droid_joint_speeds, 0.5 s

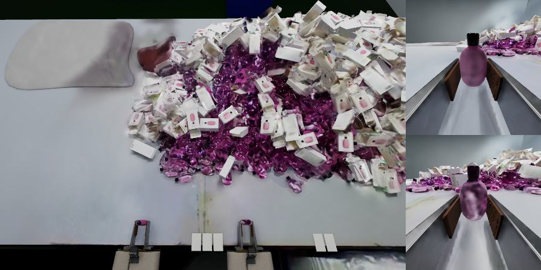R joints -70 94 -67 -70 83 109, 459 -15 28, 100 0 -3, 0 -100 -2, 35. L joints 72 42 -86 78 74 -141, 460 367 30, 100 -1 -2, -1 -100 0, 35. Camera 471 139 773, 43 1 -90, 0 -100 -1

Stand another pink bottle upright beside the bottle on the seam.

[0.02, -0.02, -0.06, 0.02, 0.01, -0.03, 0.22, -0.01, -0.04, -0.06, -0.01, 0.00, 0.02, 0.22]
